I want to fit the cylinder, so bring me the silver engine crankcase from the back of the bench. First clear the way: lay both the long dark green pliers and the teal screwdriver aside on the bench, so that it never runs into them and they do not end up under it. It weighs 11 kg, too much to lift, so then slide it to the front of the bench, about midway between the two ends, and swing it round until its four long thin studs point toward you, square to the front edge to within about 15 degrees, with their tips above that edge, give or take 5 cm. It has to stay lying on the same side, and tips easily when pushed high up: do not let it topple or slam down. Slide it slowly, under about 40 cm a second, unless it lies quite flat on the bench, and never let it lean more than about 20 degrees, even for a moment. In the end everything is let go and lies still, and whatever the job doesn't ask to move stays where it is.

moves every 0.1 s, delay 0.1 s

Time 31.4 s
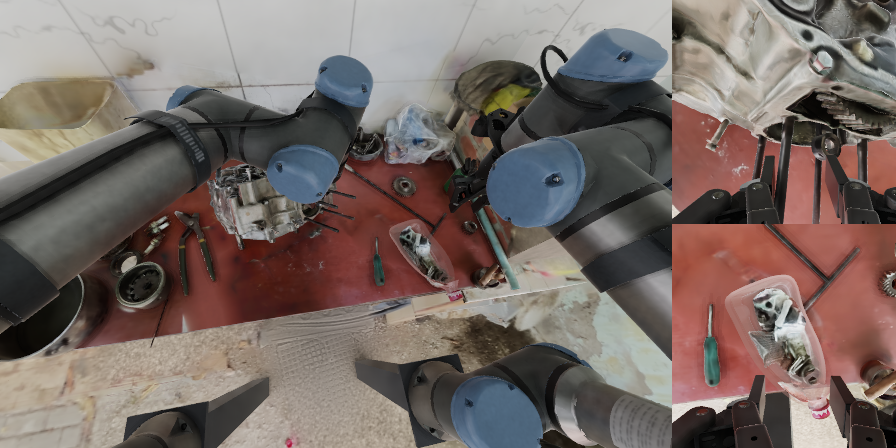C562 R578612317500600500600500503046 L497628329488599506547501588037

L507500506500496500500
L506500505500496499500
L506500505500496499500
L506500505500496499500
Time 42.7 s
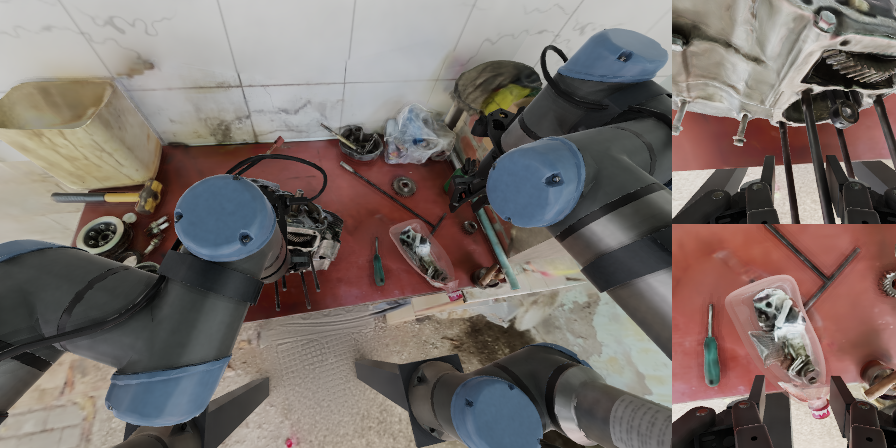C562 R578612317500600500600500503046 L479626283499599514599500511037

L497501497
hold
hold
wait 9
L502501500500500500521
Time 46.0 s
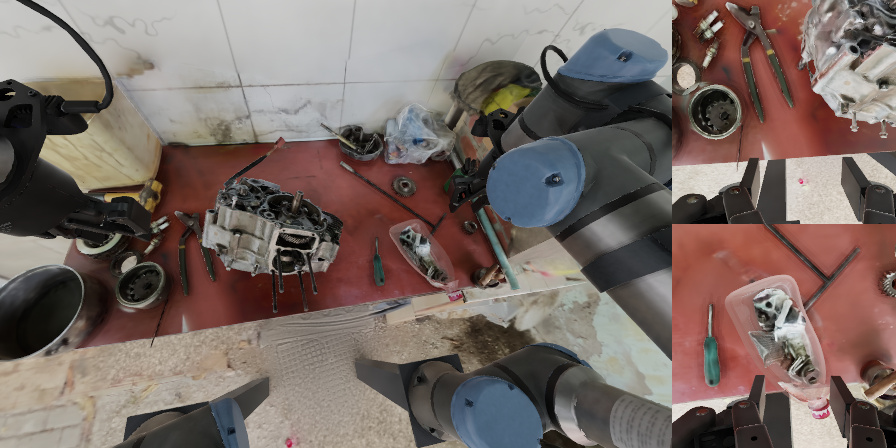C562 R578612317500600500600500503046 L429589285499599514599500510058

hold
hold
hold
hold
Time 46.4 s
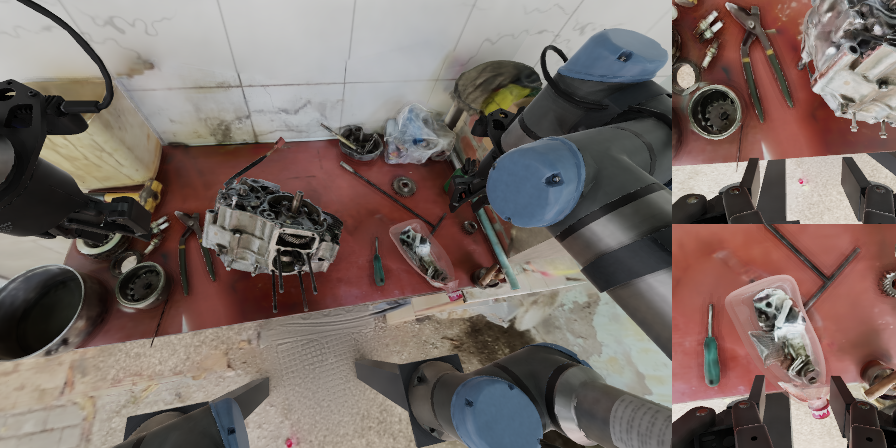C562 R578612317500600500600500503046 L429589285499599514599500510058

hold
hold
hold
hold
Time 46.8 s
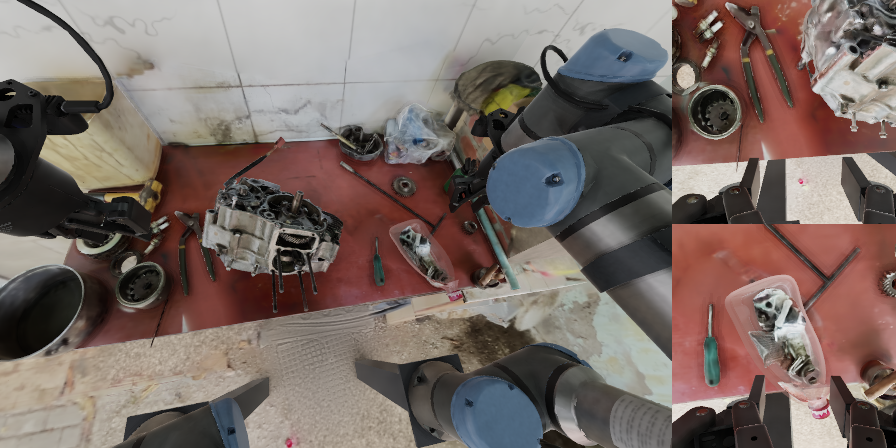C562 R578612317500600500600500503046 L429589285499599514599500510058

hold
hold
hold
hold
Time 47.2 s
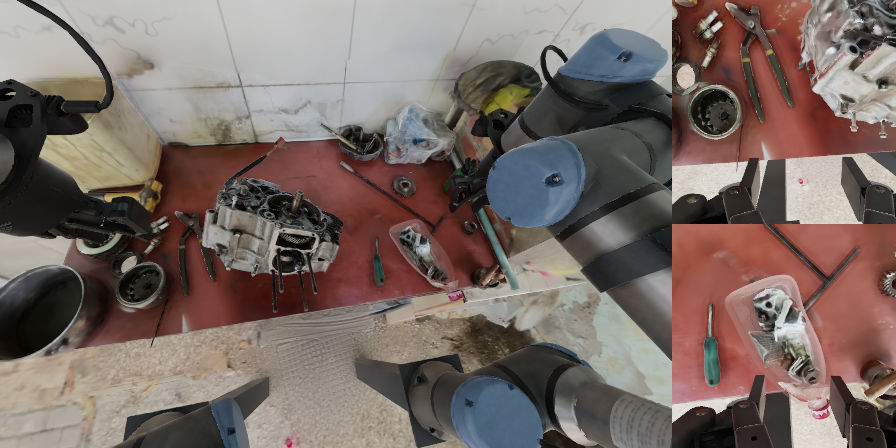C562 R578612317500600500600500503046 L429589285499599514599500510058

done
